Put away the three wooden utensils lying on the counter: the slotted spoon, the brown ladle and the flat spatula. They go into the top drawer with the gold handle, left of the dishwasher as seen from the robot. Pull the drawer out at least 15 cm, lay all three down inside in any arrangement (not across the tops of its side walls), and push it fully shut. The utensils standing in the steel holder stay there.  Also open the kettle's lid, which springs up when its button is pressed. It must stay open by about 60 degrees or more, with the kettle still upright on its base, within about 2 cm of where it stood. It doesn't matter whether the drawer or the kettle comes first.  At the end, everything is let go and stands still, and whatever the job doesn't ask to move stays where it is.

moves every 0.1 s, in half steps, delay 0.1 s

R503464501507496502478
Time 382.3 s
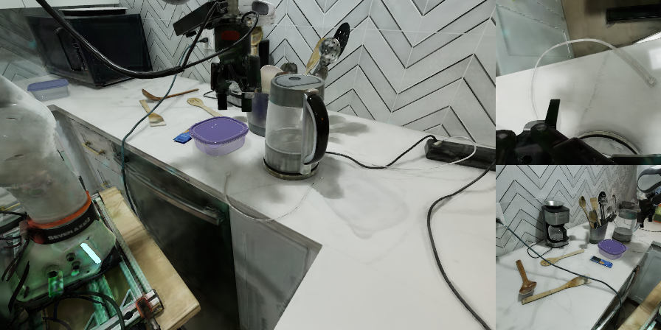C535 R491556374497594465439526575087e385472346

R506428505514490506478
R516380518526482509460
R526346529533478511468
R545344555535476510460
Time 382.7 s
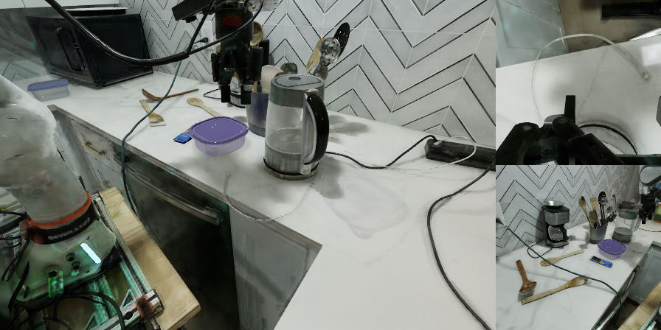C535 R493547375497596471435520573061e385472346

R563354579535474510465
R584396606532474509460
R605434626528476508462
R612478628521480506472
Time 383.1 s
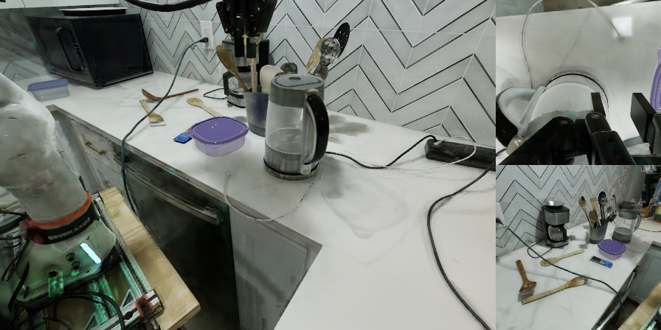C535 R500526385499599489426507567023e390472347

R610506622516484503481
R598518603511488501491
R584520587510492497500
R560508557508494498500
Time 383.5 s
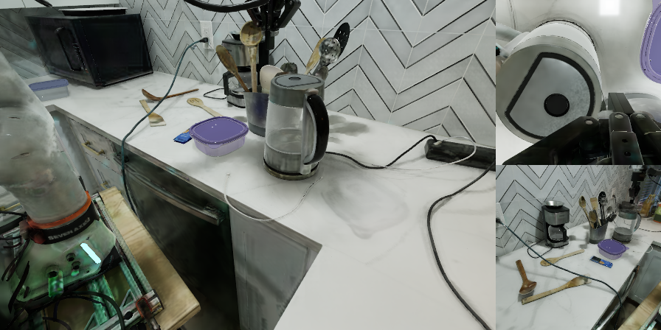C535 R513528401498600496422501562000e403473356

R537496532508496498500
R523488518506496498500
R514484510506496498500
R511486509506496498500
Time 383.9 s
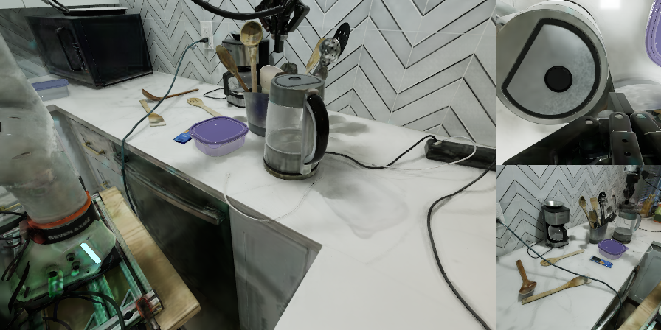C535 R517530406499600497421501562000e408474360

R511488507506498498500
R510492505
R508496506
R506500505
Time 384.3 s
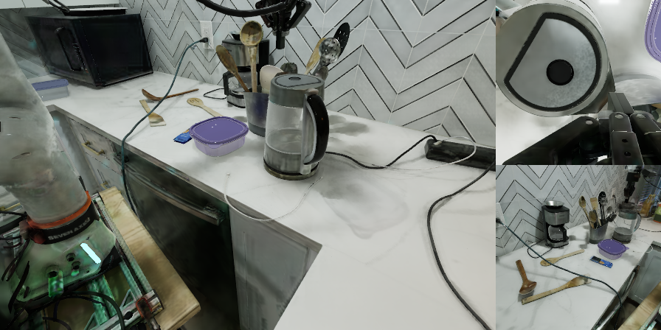C535 R518528406500600499421500561000e409474360

R504504505
R501504504
R500502500
hold
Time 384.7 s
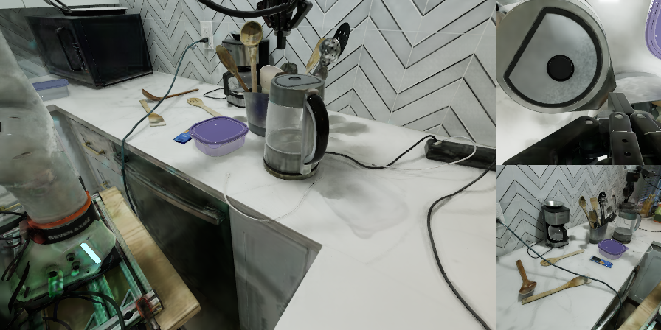C535 R519528407500600500420500561000e409474360

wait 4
R501502496
R503504491
R505506490
R507510487
R508514485
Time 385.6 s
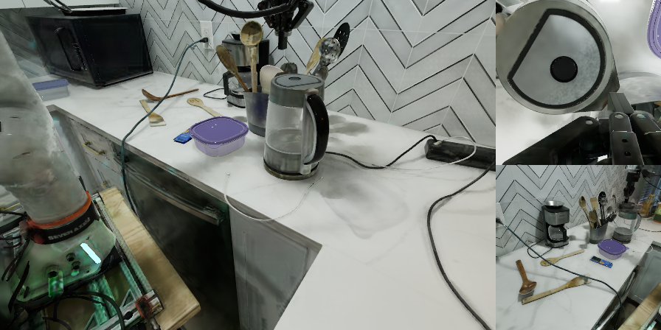C535 R520528406500600500421500561000e409474360

R508514487
R508518485
R508518485
R506518486
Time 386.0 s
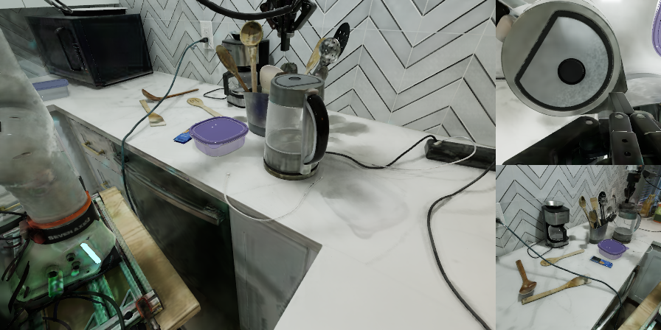C535 R521529405500600500421500561000e410475360

R507518483
R507518481
R507518481
R507520481
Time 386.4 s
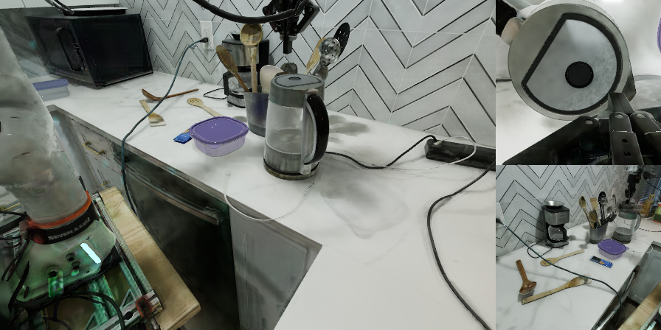C535 R522530403500600500421501561000e410475360

R507520483
R505518484
R505518484
R505520484
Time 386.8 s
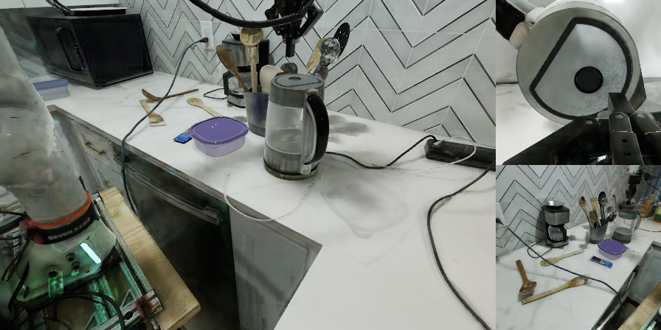C535 R523531401500600499421501561000e411475360

R505518484
R505520484
R505522484
R506520486
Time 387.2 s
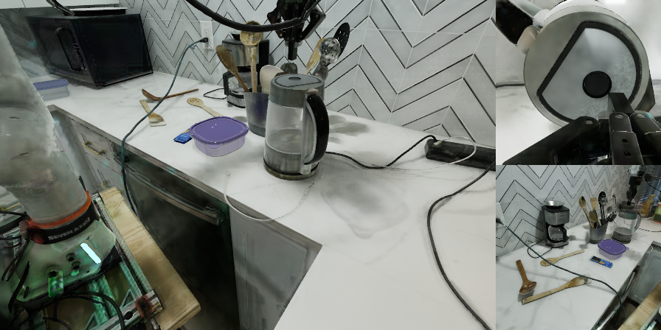C535 R525533399500600499421501561000e411475360

R505522488
R503524489
R501524491
R499526492
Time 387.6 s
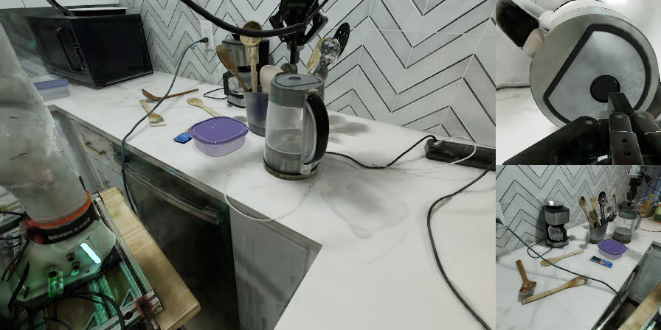C535 R526534398500600499421501561000e411475360

R498528494
R498526494
R496528495
R496528495
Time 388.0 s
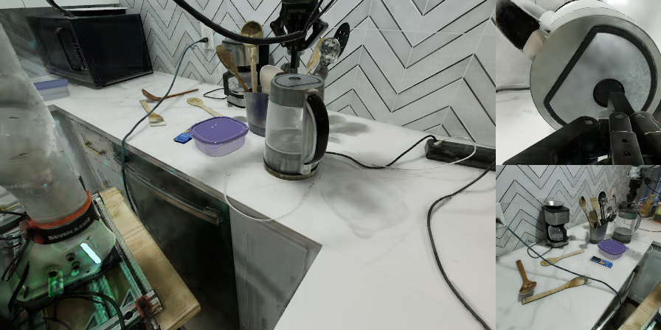C535 R526537398500600499421501561000e411475360

R496526495
R496526495
R496528495
R496526495
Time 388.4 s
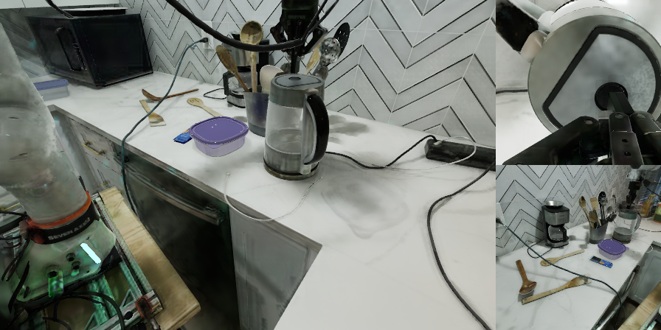C535 R526540398500600499421501561000e411475360

R494528494
R494528495
R494526495
R494526495
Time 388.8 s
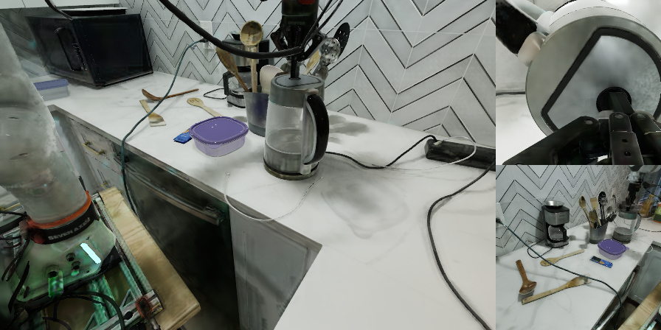C535 R526542398500600499421501561000e411475360

R494526495
R494526495
R492532494
R492538494
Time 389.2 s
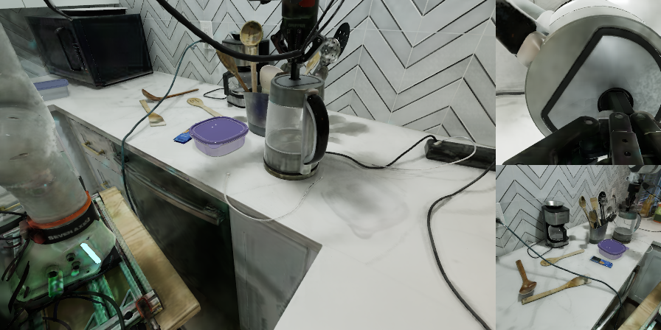C535 R527543398501600499421501561000e411475360

R492540494
R500500500500500500500
hold
hold
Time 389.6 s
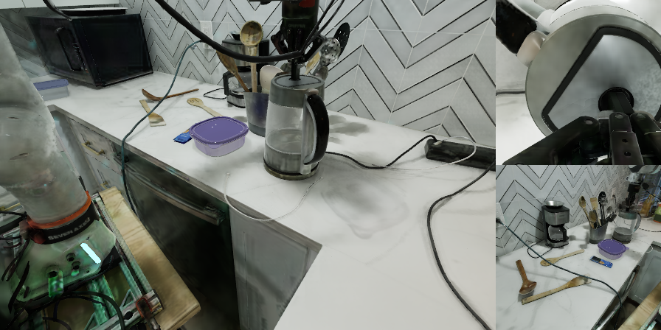C535 R527543398501600499421501561000e411475360

R497504499
R497506499
R497508499
R497490499
R497472499
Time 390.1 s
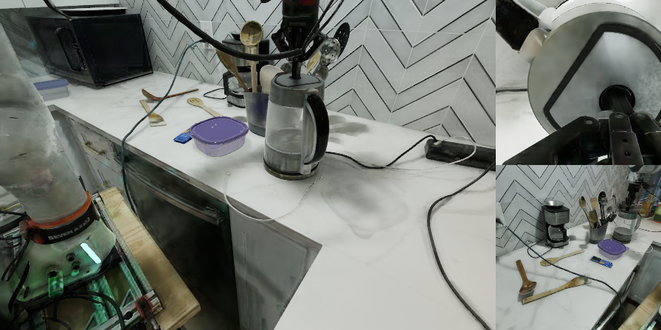C535 R527542398502600500421501561000e411475360

R497438499
R497408499
R498382501
R503366501
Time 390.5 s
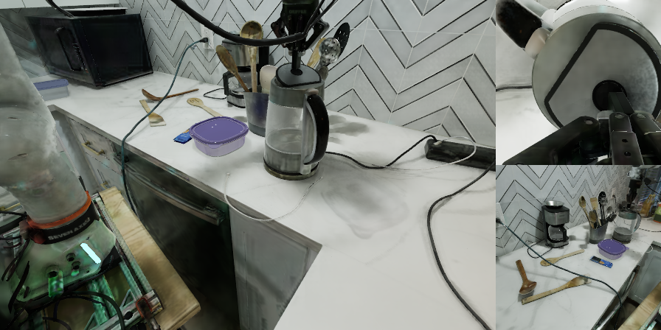C535 R527537398501600500421501561000e411475360

R485382513498498501500
R469404522498494501500
R441420538496490501500
R416424546496488501500
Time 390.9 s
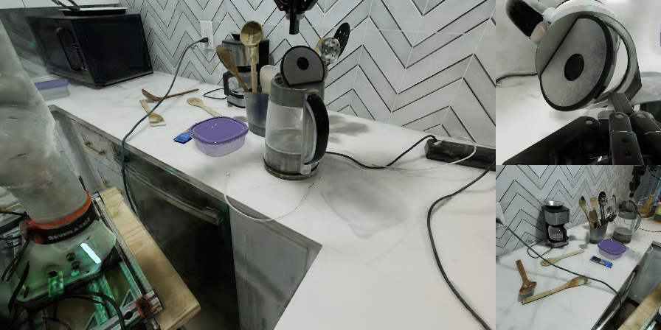C535 R524519399502600500420501560000e412475360

R387426553494484500500
R366428553494484500500
R348446550491482499500
R338466545491482499500
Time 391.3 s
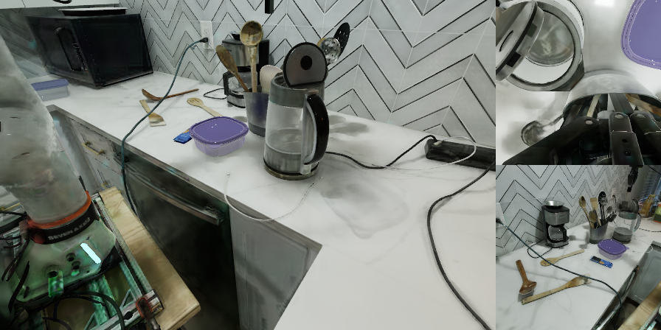C535 R509509410500600500414500550000e406474359

R332498541489482499514
R327522538490482501510
R326546534490482501520
R325560530487480500511
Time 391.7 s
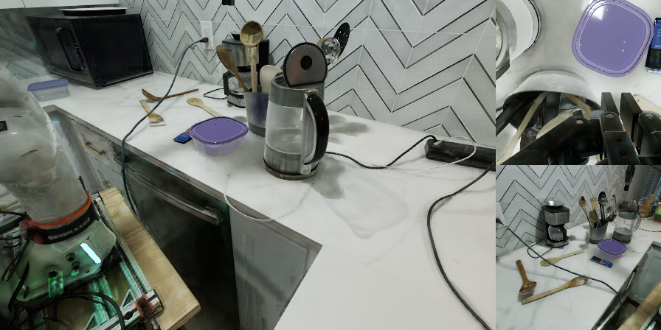C535 R485507422498600498408499538011e396472355

R327572530489480499521
R329578531491478499511
R332586532495478497521
R334590532497478497513
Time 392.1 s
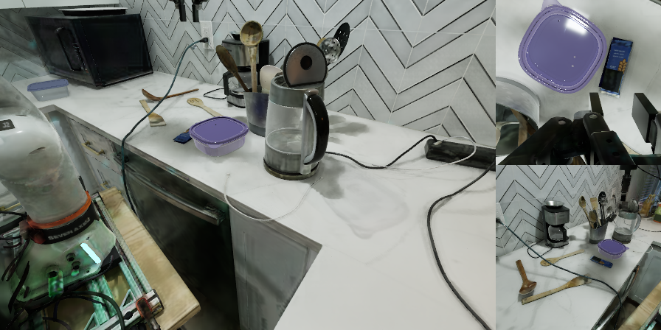C535 R459516430495599491403498524031e386472349

R336596531497478499522
R337598529497478499514
R338600526499476498510
R340600524501476497505
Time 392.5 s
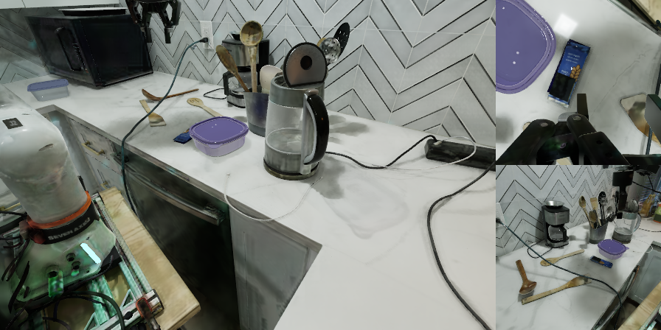C535 R434530438495599487400496509052e379473343

R343600521503474497500
R344600516503474497500
R347602513505474496500
R348602510507472496500
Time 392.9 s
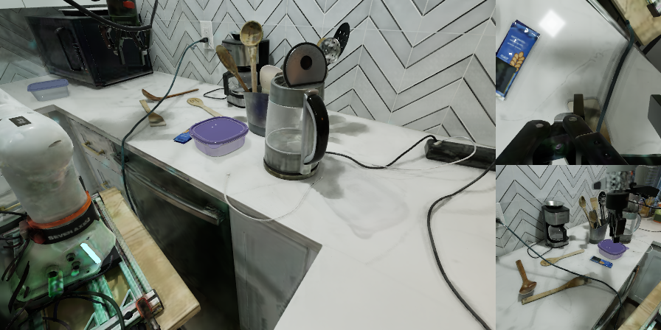C535 R409545443496599485401495491054e375474339

R349604508509472495500
R349604506511470494500
R350604504511470494500
R353604505512470492500
